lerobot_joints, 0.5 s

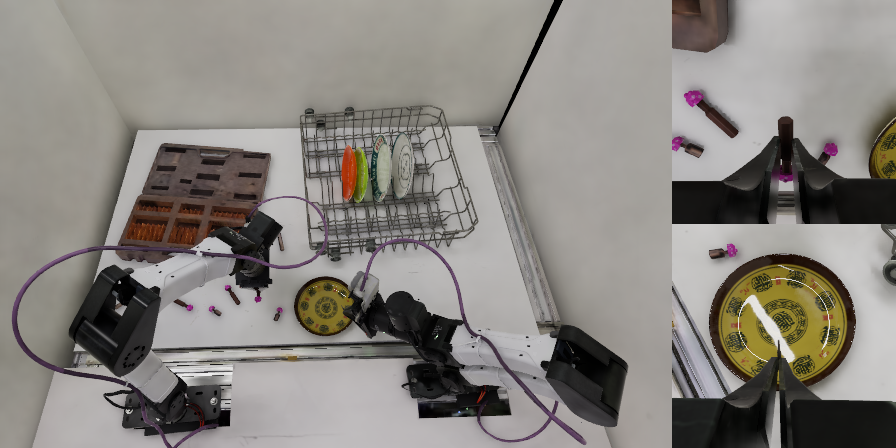R joints 54 50 4 22 0 0, 161 -87 64, 54 73 -41, 80 -59 0, 2. L joints -39 95 60 -40 -10 -34, 249 120 58, 29 -2 -96, -6 -100 0, 11. Camera -166 -9 984, 52 -7 -85, -10 -99 2
{"right_j1.pos": 54.1, "right_j2.pos": 50.4, "right_j3.pos": 3.6, "right_j4.pos": 22.2, "right_j5.pos": 0.4, "right_j6.pos": 0.3, "right_grip.pos": 3, "left_j1.pos": -38.7, "left_j2.pos": 95.3, "left_j3.pos": 59.7, "left_j4.pos": -40.5, "left_j5.pos": -9.7, "left_j6.pos": -34.2, "left_grip.pos": 13}

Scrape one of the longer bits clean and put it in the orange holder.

{"right_j1.pos": 52.6, "right_j2.pos": 50.6, "right_j3.pos": 4.1, "right_j4.pos": 22.0, "right_j5.pos": 0.0, "right_j6.pos": 0.2, "right_grip.pos": 0, "left_j1.pos": -43.0, "left_j2.pos": 102.8, "left_j3.pos": 76.9, "left_j4.pos": -39.2, "left_j5.pos": 20.9, "left_j6.pos": -18.6, "left_grip.pos": 0}
